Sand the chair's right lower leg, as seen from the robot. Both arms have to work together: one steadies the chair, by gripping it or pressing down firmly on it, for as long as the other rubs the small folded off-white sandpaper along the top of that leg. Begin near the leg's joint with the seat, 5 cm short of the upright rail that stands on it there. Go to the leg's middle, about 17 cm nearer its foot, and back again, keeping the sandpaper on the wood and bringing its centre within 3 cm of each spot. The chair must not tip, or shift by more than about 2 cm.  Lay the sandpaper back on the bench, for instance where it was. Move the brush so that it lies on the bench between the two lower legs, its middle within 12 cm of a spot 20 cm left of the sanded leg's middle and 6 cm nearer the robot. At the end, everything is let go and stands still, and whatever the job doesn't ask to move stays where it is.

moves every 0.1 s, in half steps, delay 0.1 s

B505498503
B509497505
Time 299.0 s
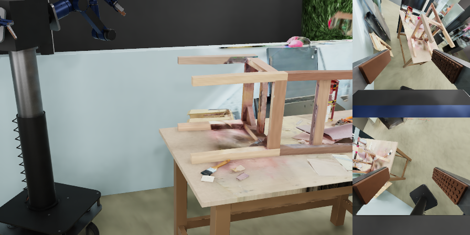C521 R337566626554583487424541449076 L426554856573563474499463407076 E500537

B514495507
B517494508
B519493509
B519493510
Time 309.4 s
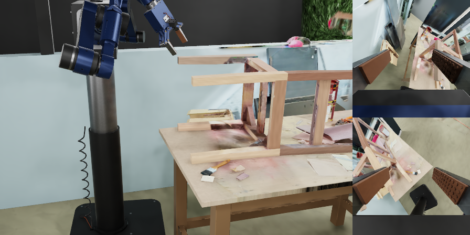C521 R508566601555583512454541421076 L488554846577563509540463416076 E500537

hold
R504516502502504502500 L505504491
R507532505504508504500 L510510483502502502500
R511570509507516511500 L518522466505506507500
R517600512510522515500 L528530449507508509500
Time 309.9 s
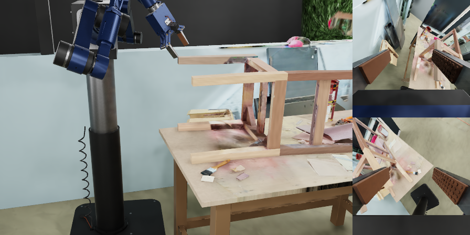C521 R510571602554584512450542424076 L490555843577563508538463415076 E500537

R515616510510524519500 L529540443509508511500
R513622510510526519500 L529542441509508511500
R511622507510526521500 L529540443509508511500
R511626507508526521500 L529542441509508511500
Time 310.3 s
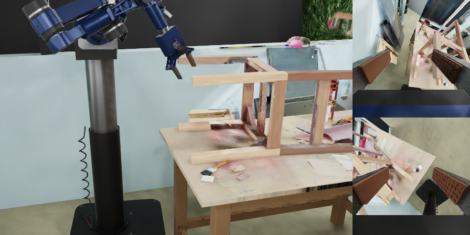C521 R516593606547588511433544440076 L497561830574566507535470411076 E500537

R511626509508524521500 L531540439509510509500
R509626513510522521500 L531540439511510509500
R510624515510522521500 L531538439511510509500
R510624517510522521500 L532538437511510509500
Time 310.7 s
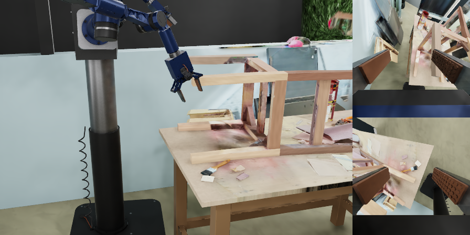C521 R521618609537592511417538458076 L504569817571570506531477408076 E500537

R514620518512522518500 L532538437509510509500
R514620522512522518500 L532536435509512509500
R512622518510524519500 L534536437509510509500
R516620522512522518500 L534536436509510509500
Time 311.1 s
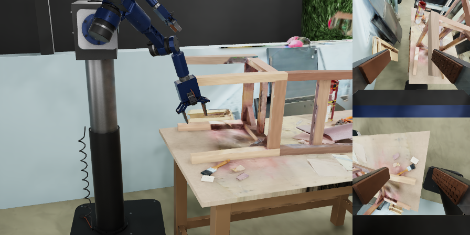C521 R526643612527595513407530478076 L512577804567574506527484405076 E500537

R516618522512522518500 L532536435509510509500
R516614520512524518500 L532536437509510509500
R518614522512524518500 L534536438509510509500
R518616522512524518500 L534536438507510507500
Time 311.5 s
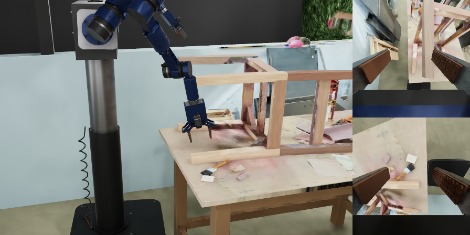C521 R531668616518597518402519498076 L519584791562578507521492403076 E500537

R518614522512522516500 L532534437507510507500
R518610520510522515500 L529534439509510509500
R514594518508520515500 L526530449507508507500
R510576517509516511500 L521524458505506505500
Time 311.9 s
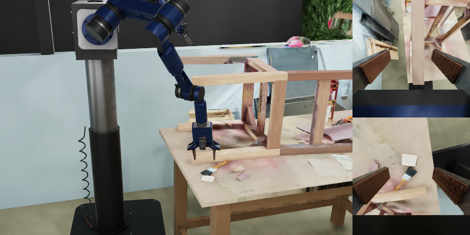C521 R535691620510597524402506517076 L526591778558581507515498401076 E500537

R507550513505510507500 L513516471
R503530506502506504500 L506510483502502502500
R502512504 L505504493
hold
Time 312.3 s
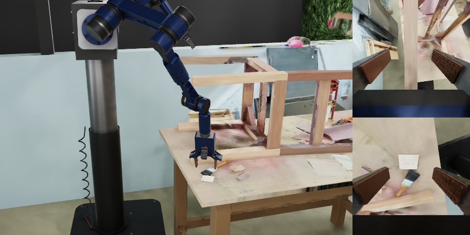C521 R537701622508596526403501524076 L529593773557582507513500401076 E500537

hold
hold
R504510502
R505520505496500502500
R505532509492502503493
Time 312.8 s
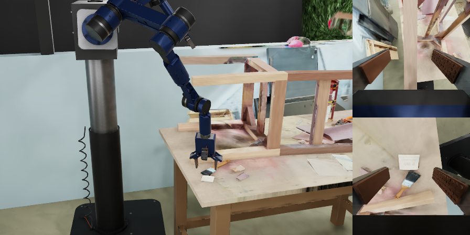C521 R537703622507596526403501524076 L529593773557582508513500401076 E500537

R509542513490502503493
R508540515492500503491
R507536513494500501495
R505524509494500501500
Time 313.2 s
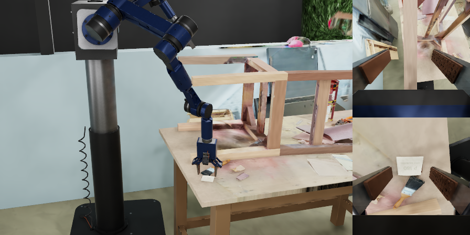C521 R539711624506598519403501525067 L529593773557582507513500401076 E500537

R501514506
R502506504
hold
hold
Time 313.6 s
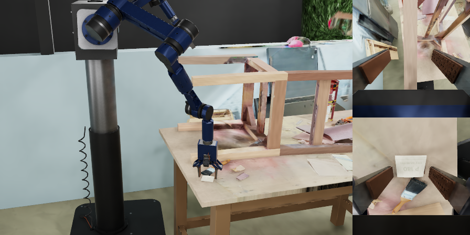C521 R539714624505598517403501525066 L529593773557582508513500401076 E500537

hold
R500502500
R502504500
R502504502
R502504502
R502504500
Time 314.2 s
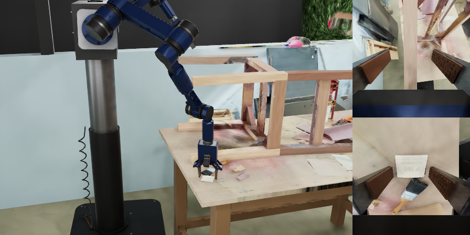C521 R539714625505598517403501525066 L529593773557582508513500401076 E500537

R502504500
hold
R500502502
R500504500
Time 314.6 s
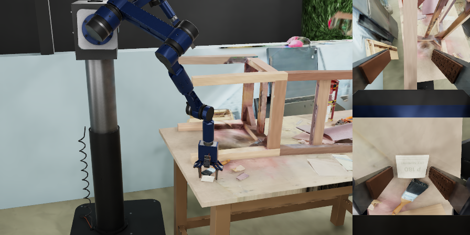C521 R540715625505598517403501525066 L529593773557582508513500401076 E500537

hold
R500504500
hold
R500502500
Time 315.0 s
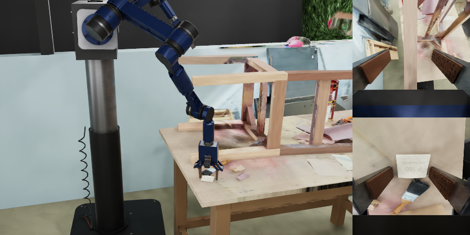C521 R540715625505598517403501525066 L529593773557582508513500401076 E500537

R500504500
hold
R500502500
R500500500
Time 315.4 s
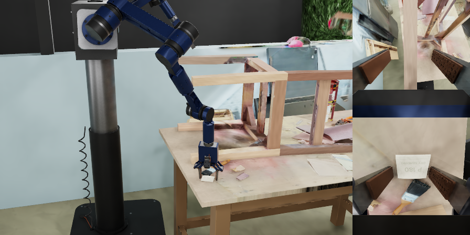C521 R540716625505598517403501525066 L529593773557582508513500401076 E500537

hold
R500498498
R500496498
hold
hold
hold
hold
R500502500
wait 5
R500502500
hold
